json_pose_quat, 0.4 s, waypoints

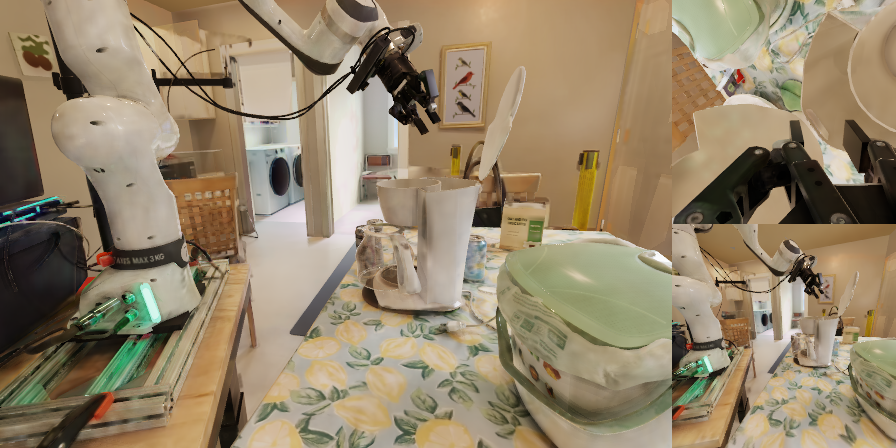R 577 93 434, 40 -40 -82, -33 77 -54, 36. Camera 276 -625 426, 11 96 -27, 99 -13 -5
{"arm": {"position": [0.577, 0.093, 0.434], "rotation": [0.153, -0.222, 0.929, -0.254], "gripper": 0.036}}

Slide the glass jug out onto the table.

{"arm": {"position": [0.507, 0.102, 0.399], "rotation": [0.056, -0.438, 0.828, -0.345]}}
